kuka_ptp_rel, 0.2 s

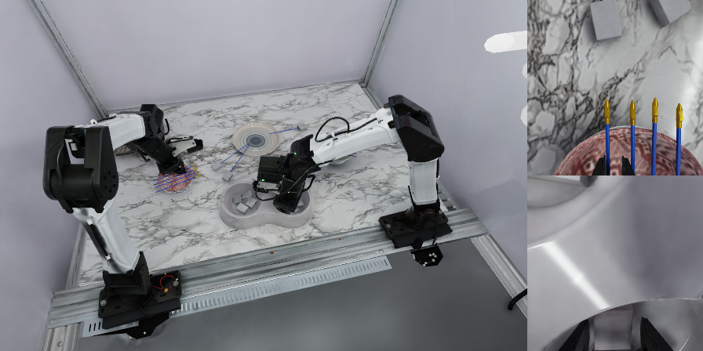R joints 69 116 80 -48 2 17, 148 -35 24, 8 8 -99, 79 -61 2, 37. L joints -15 106 73 -49 19 62, 341 255 64, 6 -34 -94, -98 -21 1, 12. Camera -263 151 768, 58 -16 -80, -27 -96 0

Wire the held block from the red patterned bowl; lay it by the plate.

R: PTP_REL {A1 -0.06, A2 -0.08, A3 -0.06, A4 -0.49, A5 -0.09, A6 -0.17}
R: GRIP(34.3)
L: PTP_REL {A1 0.01, A2 -0.10, A3 -0.19, A4 0.13, A5 0.01, A6 0.00}
L: GRIP(9.2)
